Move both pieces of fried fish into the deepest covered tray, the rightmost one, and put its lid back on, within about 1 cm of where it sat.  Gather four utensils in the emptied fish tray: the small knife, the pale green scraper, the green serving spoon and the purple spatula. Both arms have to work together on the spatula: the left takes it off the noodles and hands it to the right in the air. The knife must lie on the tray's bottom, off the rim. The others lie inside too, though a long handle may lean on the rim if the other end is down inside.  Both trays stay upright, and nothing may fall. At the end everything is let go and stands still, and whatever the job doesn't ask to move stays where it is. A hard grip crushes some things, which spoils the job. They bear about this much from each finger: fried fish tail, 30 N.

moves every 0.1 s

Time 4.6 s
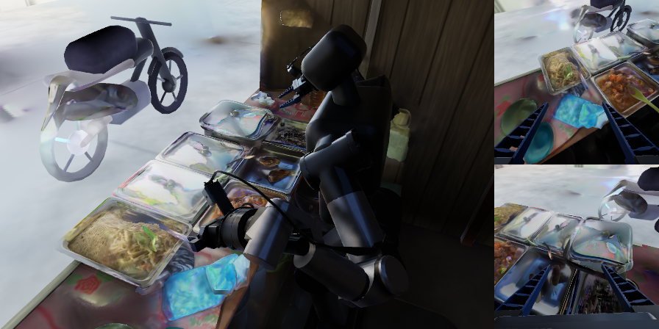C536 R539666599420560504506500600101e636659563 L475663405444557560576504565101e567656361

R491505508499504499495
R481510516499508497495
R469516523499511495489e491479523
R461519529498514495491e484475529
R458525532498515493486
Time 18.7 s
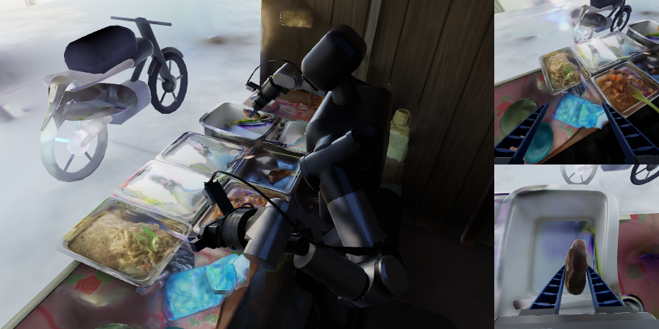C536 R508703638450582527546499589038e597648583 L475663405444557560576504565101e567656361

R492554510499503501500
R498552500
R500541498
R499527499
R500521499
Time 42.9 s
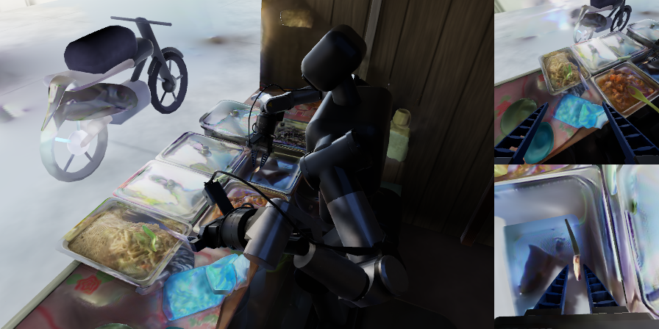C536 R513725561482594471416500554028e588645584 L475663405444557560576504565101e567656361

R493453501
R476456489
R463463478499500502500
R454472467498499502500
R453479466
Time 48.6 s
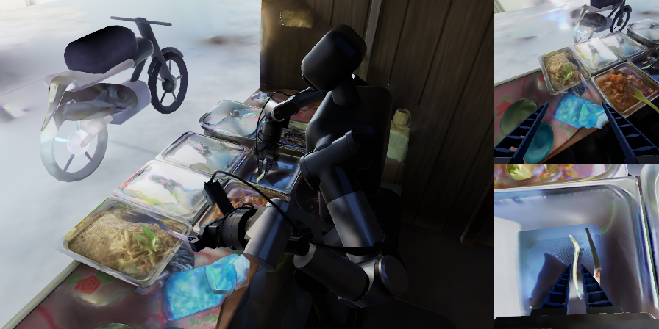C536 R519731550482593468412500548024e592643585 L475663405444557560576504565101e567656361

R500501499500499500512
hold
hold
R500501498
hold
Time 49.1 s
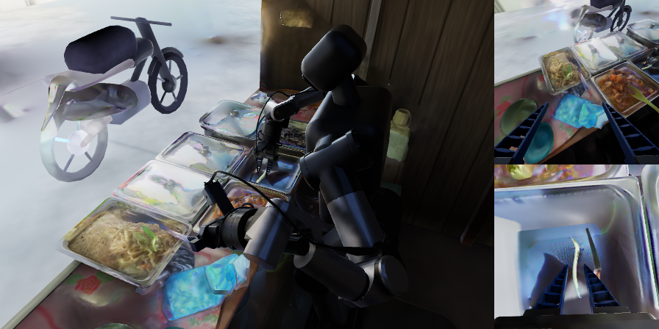C536 R519731550482593468412499548030e592643585 L475663405444557560576504565101e567656361

hold
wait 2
R502486501
R503473503500501500500
R503467491501509495500
R505467474502516490500
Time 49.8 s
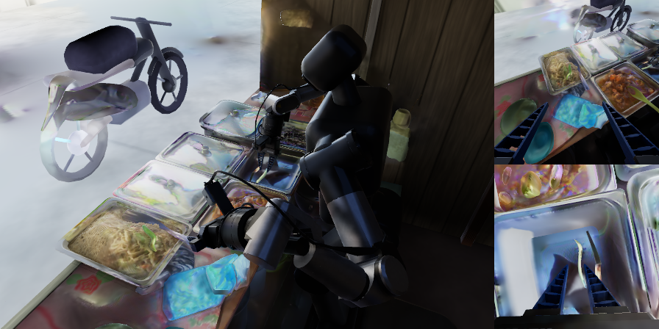C536 R521721547485594470418505558030e590639585 L475663405444557560576504565101e567656361

R504473459503518488500
R504481452503520487500
R504484448503520486500
R504484449503520486500
R503484449502520486500
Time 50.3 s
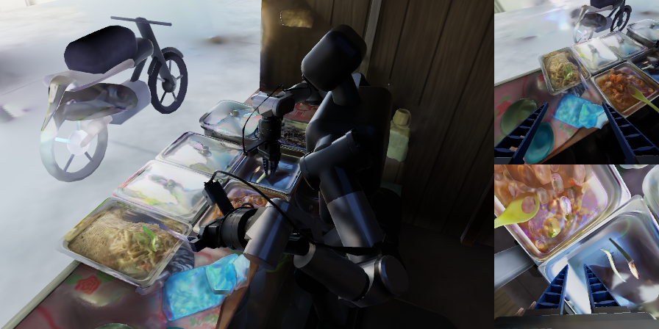C536 R525712523501598479453519586030e571641580 L475663405444557560576504565101e567656361

R504484449502521486500e449495476
R504484450503521486505e450489473
R503484452504521485505
R504485451503522485500
R504485450503521486500
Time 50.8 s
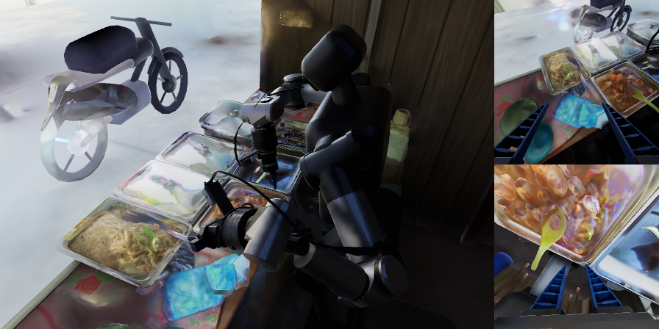C536 R529704495521595477499523597035e548635563 L475663405444557560576504565101e567656361

R505485451503521485500e456369445
R498484459508528485500e465373425
R491488461511530487500e478410421
R490493461510528489500e487445427
R496508475506515495500
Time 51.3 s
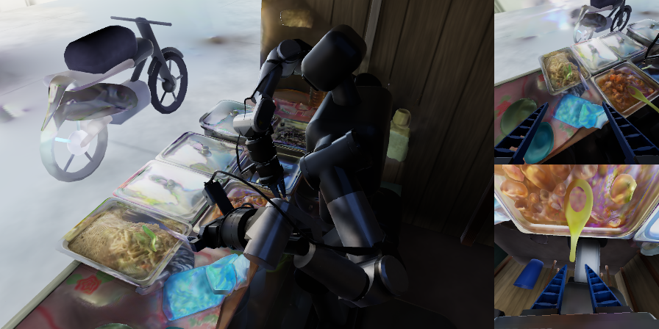C536 R532699472535589472541512590035e535597537 L475663405444557560576504565101e567656361

R504521489503504499500
R506514496
R502504499
hold
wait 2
R502511496
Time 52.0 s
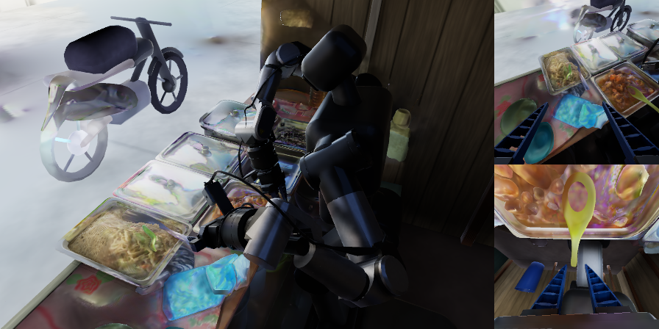C536 R533704470535590473543511590035e533598530 L475663405444557560576504565101e567656361

R504522493500502500500
R509529491
R511531491
R511525493
R509519495
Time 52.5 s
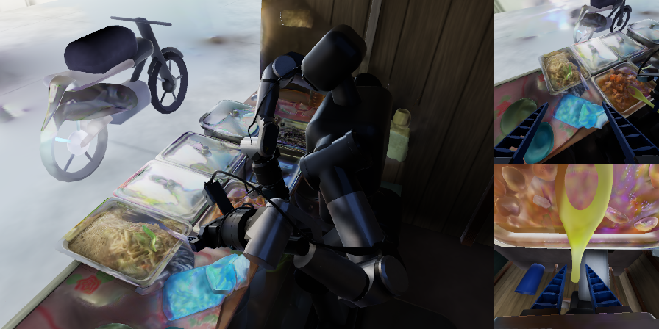C536 R537717466535590472544510589035e530604525 L475663405444557560576504565101e567656361

R504509497
R502503499
R500501500500501500465
R500501500500501500465
R500500500500501500479
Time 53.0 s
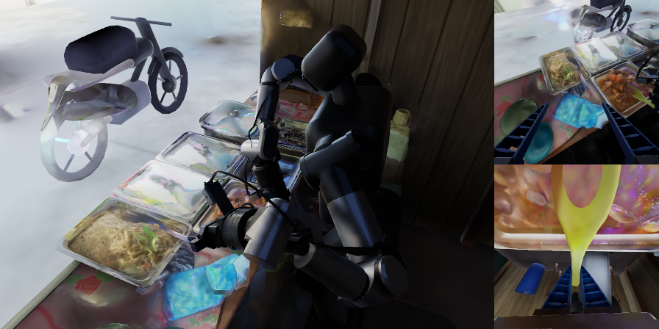C536 R538719465535589472544510589013e530606524 L475663405444557560576504565101e567656361

R500499500500501501487
R500488500500501501487
R500476500500501500487
R498472500
R498473499
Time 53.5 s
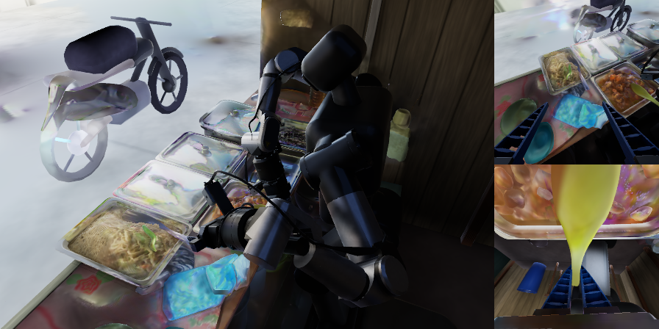C536 R538710465535589472545510589013e532600525 L475663405444557560576504565101e567656361

R499485499
R499495500
hold
hold
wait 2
R499500511500494501490
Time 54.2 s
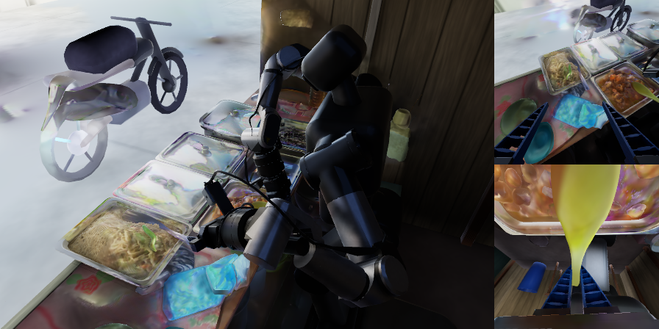C536 R538708466535589472543511590013e533597527 L475663405444557560576504565101e567656361

R499501522500489502490
R499502535499484503490
R501502545498479504490
R501502551499477503490e506512540
R501503553499476503490e508517543
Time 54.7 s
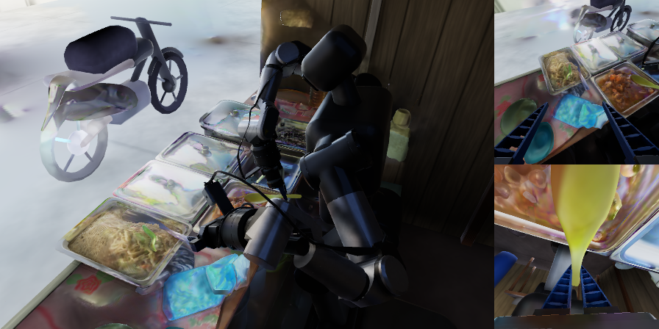C536 R537708489537592485506514599013e535599539 L475663405444557560576504565101e567656361

R501503550497475503490
R502502552498475503490
R501502554498475504490e517512539
R501503554499475504490e520517544
R502503550497476503490
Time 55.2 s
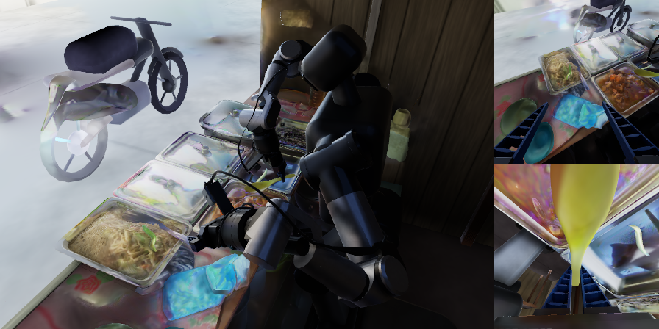C536 R537710517533594500456515589013e543604558 L475663405444557560576504565101e567656361

R502503551497476503490
R501503555499475504490e530512536
R502503555499475504490e534517538
R503504550497476504490
R502503552498476504490
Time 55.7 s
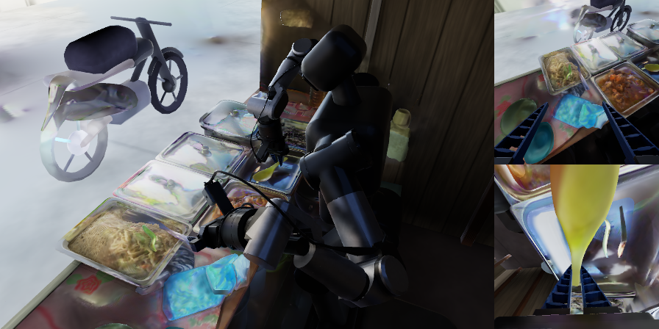C536 R536711546522597511418512556013e559608574 L475663405444557560576504565101e567656361

R502504554499476504490e541509526
R502505554499476504490e544512525
R504525537498484502490
R503542523499491501490
R505542510499496499490
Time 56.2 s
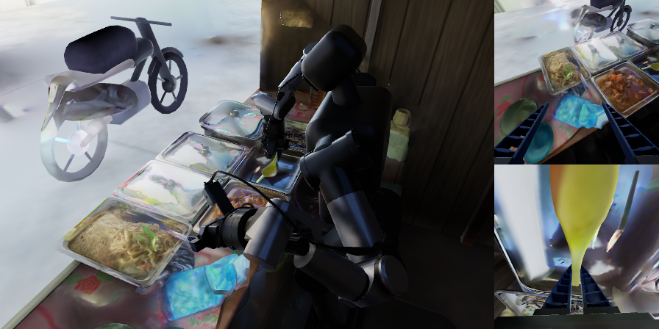C536 R535722566512598515404508526013e572615583 L475663405444557560576504565101e567656361

R505535502e499532502
R502526499e501529502
R504521497
R502511498500500500517
R501503499500500500517
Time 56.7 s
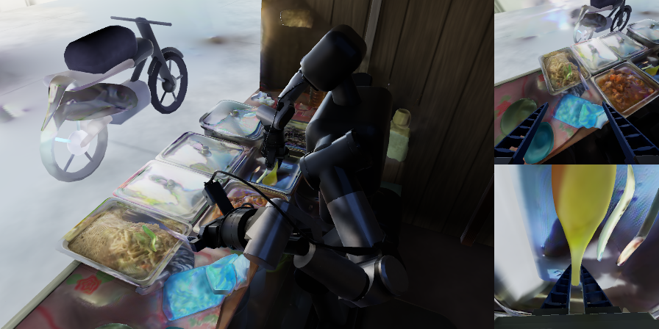C536 R536731566512598515404508527021e571624583 L475663405444557560576504565101e567656361

R501501499500500499513
hold
hold
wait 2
R499487498 L498509507499498499494
R498474497 L495519514499496498494
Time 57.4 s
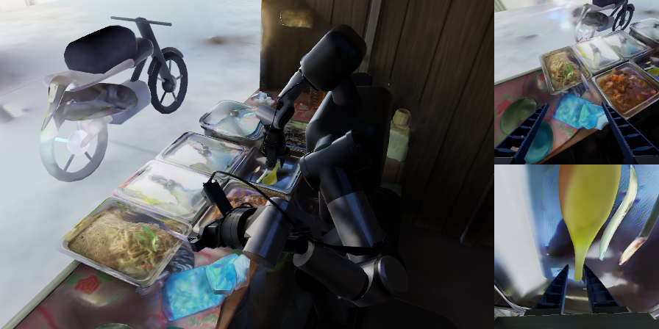C536 R537729565514598515404510527029e572622583 L474665406443558558574504567098e566657361

R491459488493501505500 L494530524498495496485e507492497
R489451480487503508500 L493537530497494495488e503490495
R485448473482505511506 L495546535496494493481
R483449466478506513506 L493547538497494494486
R483450466477507514506 L492546540497494494480
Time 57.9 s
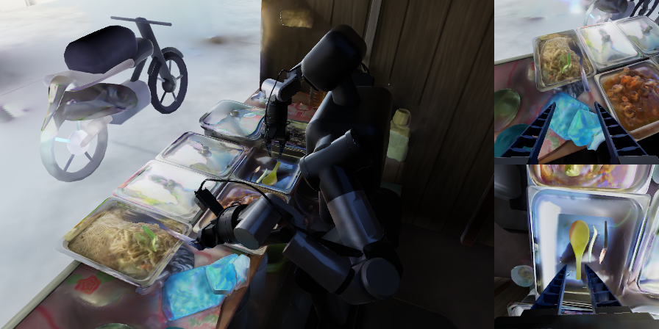C536 R531704550499599483405504532035e587611586 L468687421442567546563501578069e563658361

R484450466476506513500e538491502 L492545540497493494485
R485454468478506512505e532495501 L493540538497495495482
R488460471480507511500 L494536536498496495488
R492469478484505508500 L494528527498497496489
R494477485489503506500 L496521521499498497494
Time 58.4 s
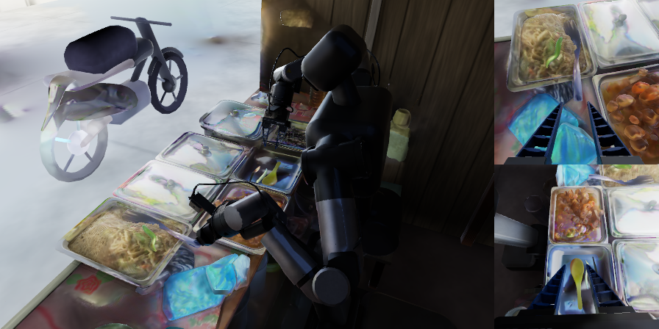C536 R525683535478584450408500540040e601607586 L464705437443574537555500584044e549669368

R497489493495502503500 L498511510
R500497499 L500504504e496499499
Le498496497
hold
hold
